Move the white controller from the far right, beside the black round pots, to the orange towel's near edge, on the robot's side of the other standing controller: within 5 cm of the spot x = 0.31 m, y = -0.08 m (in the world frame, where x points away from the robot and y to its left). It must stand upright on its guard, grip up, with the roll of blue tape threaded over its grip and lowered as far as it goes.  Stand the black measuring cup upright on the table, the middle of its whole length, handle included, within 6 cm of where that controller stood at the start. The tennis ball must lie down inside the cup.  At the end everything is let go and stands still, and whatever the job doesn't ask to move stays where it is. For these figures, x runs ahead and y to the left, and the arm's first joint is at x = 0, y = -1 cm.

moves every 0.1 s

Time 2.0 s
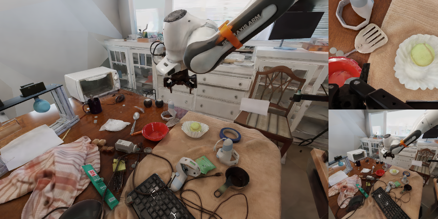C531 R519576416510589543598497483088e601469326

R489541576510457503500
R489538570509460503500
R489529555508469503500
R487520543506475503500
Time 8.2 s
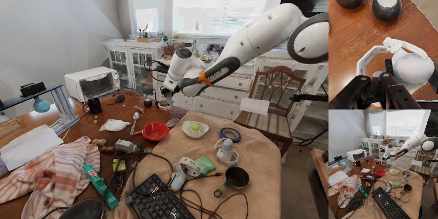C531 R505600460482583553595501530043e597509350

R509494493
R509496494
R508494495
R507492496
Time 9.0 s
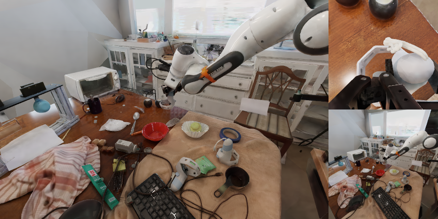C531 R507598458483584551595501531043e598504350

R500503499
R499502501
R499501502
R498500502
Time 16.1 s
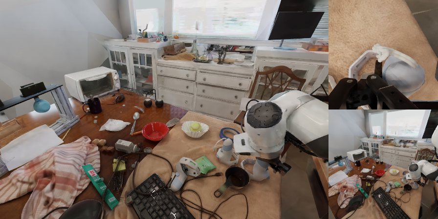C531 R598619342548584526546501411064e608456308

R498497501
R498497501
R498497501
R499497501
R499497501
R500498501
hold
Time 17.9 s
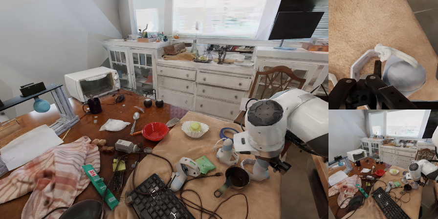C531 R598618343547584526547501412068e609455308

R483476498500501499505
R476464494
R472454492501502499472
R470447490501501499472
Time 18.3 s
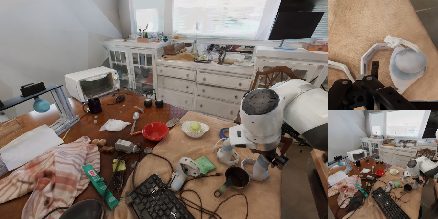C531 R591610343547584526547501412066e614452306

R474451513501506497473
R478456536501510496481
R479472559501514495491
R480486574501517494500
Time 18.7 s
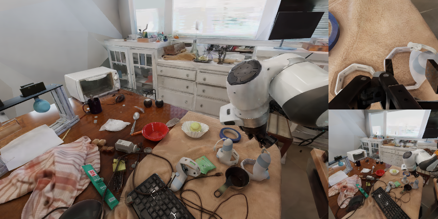C531 R585596354550584524539503408043e620449305

R480500581500519492500
R477510582500519491500
R474520581499519490500
R471526580499518490500
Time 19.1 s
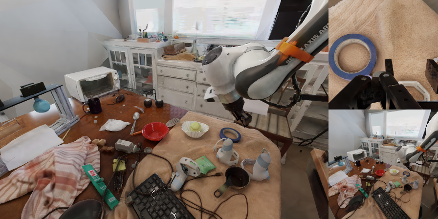C531 R582593379556581515522503402043e611456314

R469532579499518490500
R468536578499518491500
R469536570499516492500
R470535562498514492500
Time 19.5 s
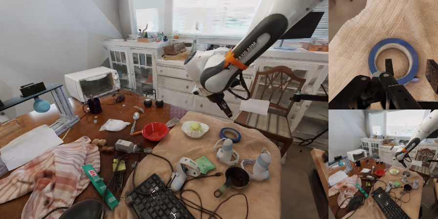C531 R578598403563578505505503400043e599472327

R472530545498511494500
R474526531498508495500
R478521515498505496500
R481516503498503497500
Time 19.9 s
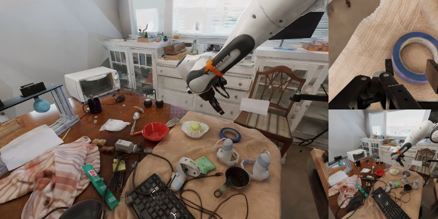C531 R575602414566575501498503400043e593486335

R484513496497502498500
R486511493497502499500
R488510492497502499500
R489510492498501499500
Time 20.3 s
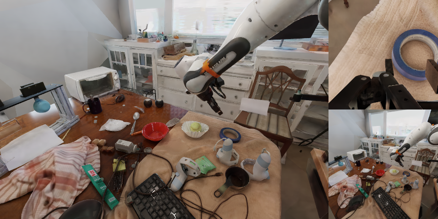C531 R574603414566575499496502400043e592489336

R490510494
R492507495
R494503497
R496500498
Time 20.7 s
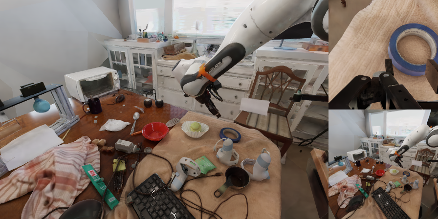C531 R572606413567574498497500400043e590492336

R499497500
R501497500
R502498500
R503498500
R503498500
R502498500
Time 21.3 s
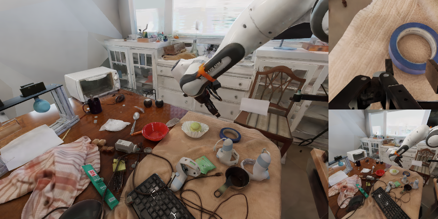C531 R571606413567574498497501400043e590492336

R502498499
R502499499
R501499499
R501499498
R501499498
R501499498
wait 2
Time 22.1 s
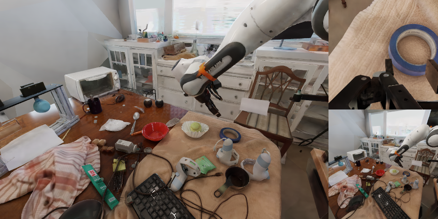C531 R572605413567574498497501400043e590491336

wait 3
R498501500
R498501501
R504509501
R509517502
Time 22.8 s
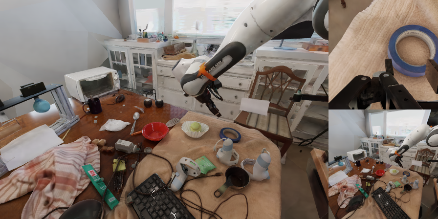C531 R572606413567574498497500400043e591491336

R519532503
R527543505
R532549507
R533551509
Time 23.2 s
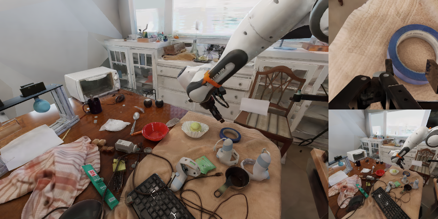C531 R579616412566575497496499400043e591492338

R531546509
R528541509
R524534509
R522529509
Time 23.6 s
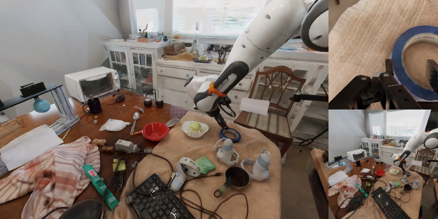C531 R587627412566575496495499400043e592496341

R519523509
R517520510
R514516510
R511513510
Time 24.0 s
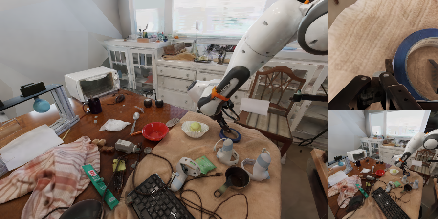C531 R591632411566575496495499400043e592498342

R508510510
R506508510
R505506510
R504506510
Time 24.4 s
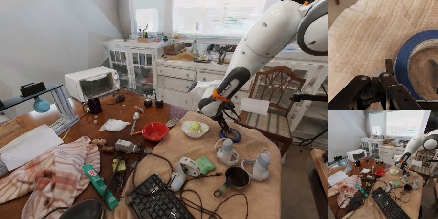C531 R592633412566575497495500400043e592498342

R504505509501499499460
R502504507501500499460
R500502505501500499460
R498501504500500500469
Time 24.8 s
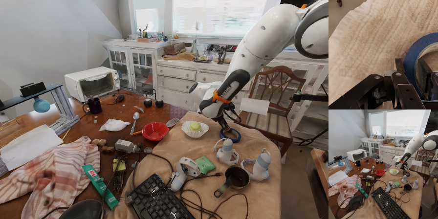C531 R593634413567574498496501400020e592499342

R497500502500500500478
R498500501500500500481
R499500500500500500481
R499500500499500500481
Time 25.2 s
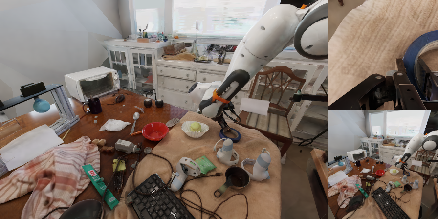C531 R593634414567574498496501400019e592500342

hold
hold
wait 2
R501491498
R501481498
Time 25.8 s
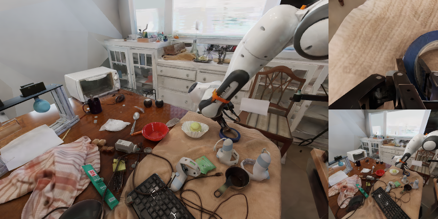C531 R593634415567574498496501400019e592499342

R500458489499498500490
R501436480499496499490
R501423459499489499490
R501418437498482499490
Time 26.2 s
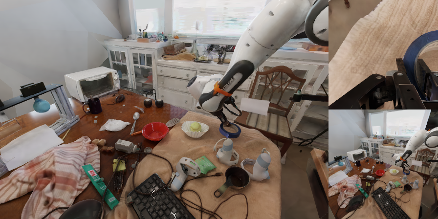C531 R590622413567574503501503400019e593490338

R503422418498477500490
R506429406497475500490
R508439401498474502490
R511448399498474503490
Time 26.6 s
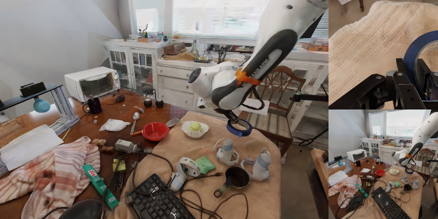C531 R587603393567572519526501403019e599469322

R512462397498472504490
R511473394498471504490
R510484393498470504490
R510492393498470504490
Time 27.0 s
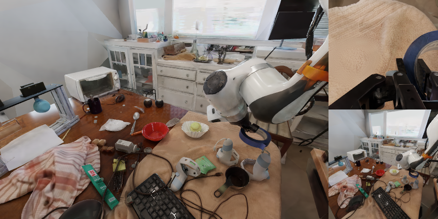C531 R585596366559572537553500415019e610455307

R510496396498470504490
R510497399498470504490
R511497410498473503490
R511497421498475503490
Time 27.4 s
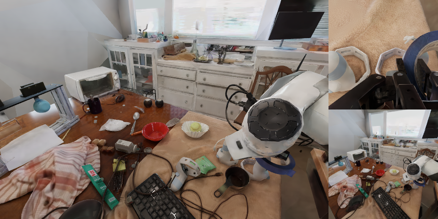C531 R583596339546572552575500434019e618449297

R512497441498481503490
R512497457498486503490
R513497475498492502490
R513498487499496502490
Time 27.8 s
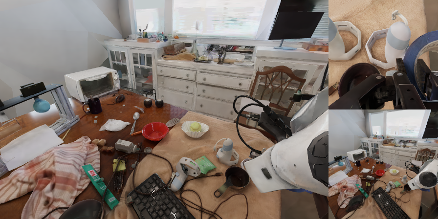C531 R582596327538573557584500445019e621447293

R513498493499498502490
R513499494499498502490
R513499494
R513499494
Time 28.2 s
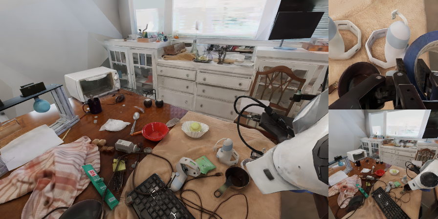C531 R583596326537573557584500446019e622447293

R512498494
R510498496
R506498498
R503499499
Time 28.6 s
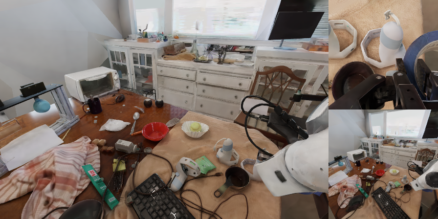C531 R586595325535574557585501447019e626446292

R500501501
R499502501
R498502501
R498502501
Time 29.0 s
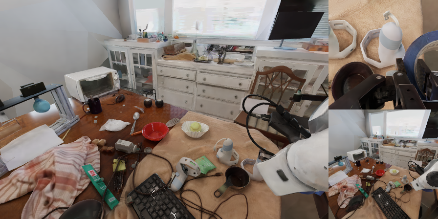C531 R586595325535574557585501447019e627445292

R498502501
R498502501
R498502500
R498502500
R498502500
R498502500
hold
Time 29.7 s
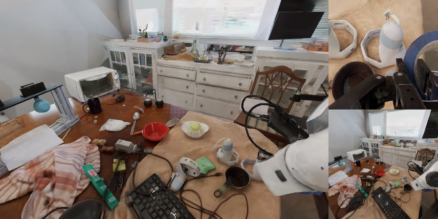C531 R585595325535574557585501447019e626446292

hold
hold
hold
hold
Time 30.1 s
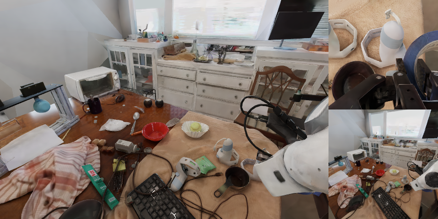C531 R585596325535574557585501447019e625446293

hold
R501499510
R500498520
R500498539
R499498553
R499500562
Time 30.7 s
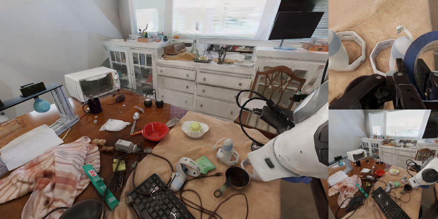C531 R585595335535573559585503447019e625446295

R499501565
R499513553497500499490
R499525540497499499490
R499538522498499498490
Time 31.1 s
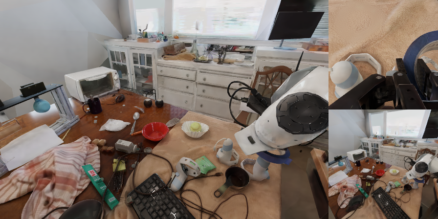C531 R585597351535574558584503446019e622448300

R499546510498499498490
R498550503
R498551501
R498547502
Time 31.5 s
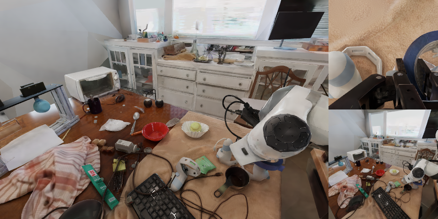C531 R585610352535574558585501447019e609454303

R498543503
R498535503
R498530503
R498522502
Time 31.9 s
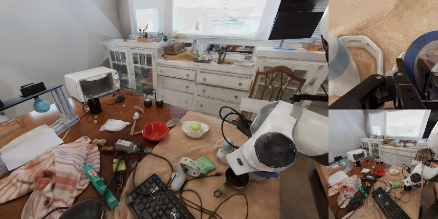C531 R585620352536573558585500447019e600461305

R498517502
R499511502
R500507501
R500504501
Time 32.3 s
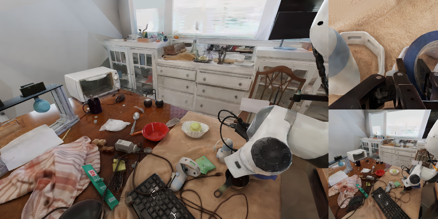C531 R585622353536573558585500447019e597463305

R500503500
R500503500499500501514
R500503500499500501505
R500503500499501501505
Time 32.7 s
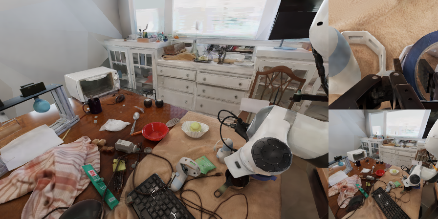C531 R585623353535573558585501447025e597463305

R501502500
hold
hold
hold
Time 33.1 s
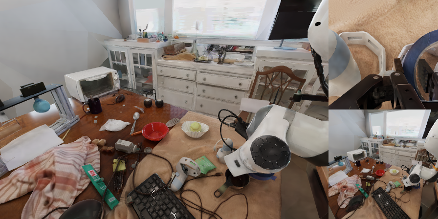C531 R585623353536574557584501446024e597463306

hold
hold
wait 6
R498492496
R495486492
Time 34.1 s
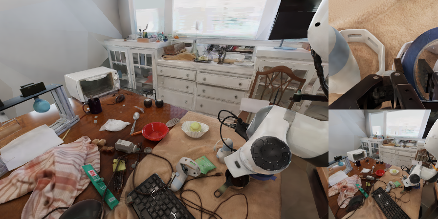C531 R584623352535574557585501447024e597463306

R492471486
R490457482
R491440483
R496428485
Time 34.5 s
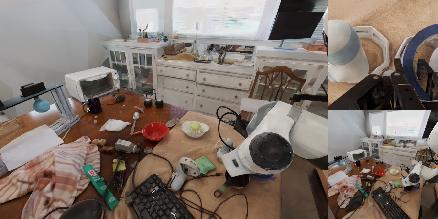C531 R579615349535574557584502446024e602459304

R498434472495504507511
R498444457490510514511
R496464438488517524509
R491481425487522532500
